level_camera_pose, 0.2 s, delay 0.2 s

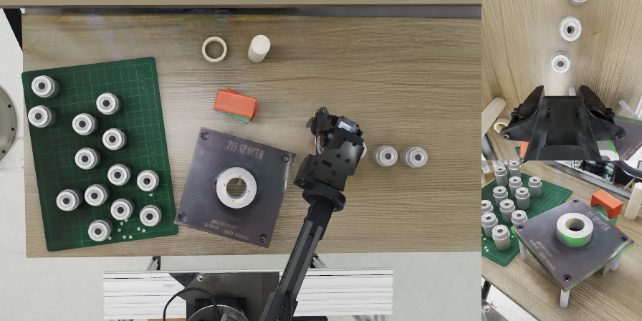R 151 767 -10, 0 100 -1, 1 -1 -100, 44. Camera 866, 5 100 -5, 100 -5 0
R538692247500600499501499400044

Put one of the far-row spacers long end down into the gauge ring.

R542696248500600499501499400044
